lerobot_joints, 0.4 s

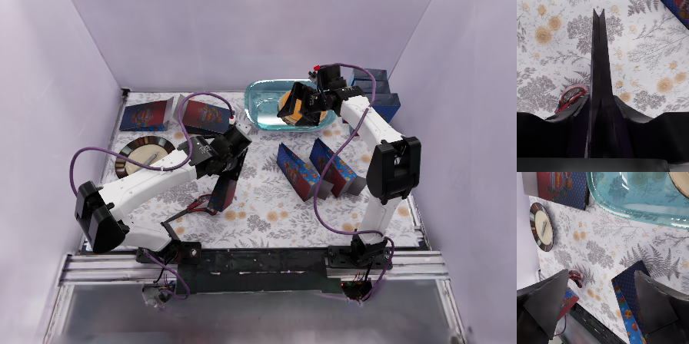R joints 17 106 93 -35 -28 32, 416 -75 198, 42 61 -67, 10 -77 -63, 80. L joints -50 74 66 -52 -19 -25, 217 108 180, 55 -16 -82, -33 -94 -4, 29. Camera -220 27 942, 49 0 -87, 2 -100 1
{"right_j1.pos": 17.3, "right_j2.pos": 106.4, "right_j3.pos": 92.6, "right_j4.pos": -35.0, "right_j5.pos": -28.0, "right_j6.pos": 31.7, "right_grip.pos": 88, "left_j1.pos": -50.2, "left_j2.pos": 73.6, "left_j3.pos": 65.8, "left_j4.pos": -51.6, "left_j5.pos": -18.5, "left_j6.pos": -24.9, "left_grip.pos": 32}

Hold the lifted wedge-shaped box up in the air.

{"right_j1.pos": 18.6, "right_j2.pos": 116.0, "right_j3.pos": 108.3, "right_j4.pos": -53.8, "right_j5.pos": -43.9, "right_j6.pos": 39.9, "right_grip.pos": 81, "left_j1.pos": -48.2, "left_j2.pos": 62.1, "left_j3.pos": 53.7, "left_j4.pos": -30.7, "left_j5.pos": -19.9, "left_j6.pos": 0.9, "left_grip.pos": 0}
